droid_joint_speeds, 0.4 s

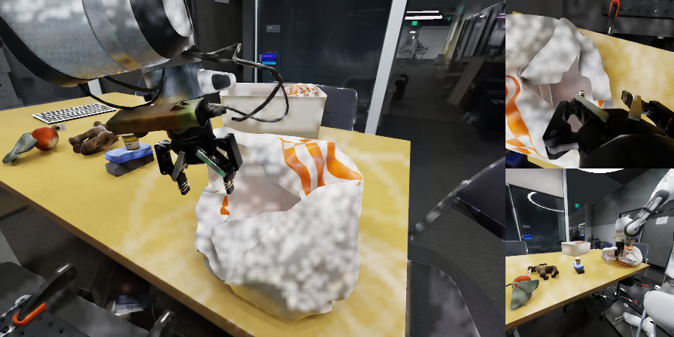R joints 22 -16 -31 -159 -35 145 11, 375 -71 86, 2 -19 -98, -16 97 -20, 83. Camera 52 -302 336, 81 36 -46, 41 -91 1

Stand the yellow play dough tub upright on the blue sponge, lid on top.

[0.00, 0.10, -0.02, 0.00, -0.01, 0.11, 0.01, 0.00]
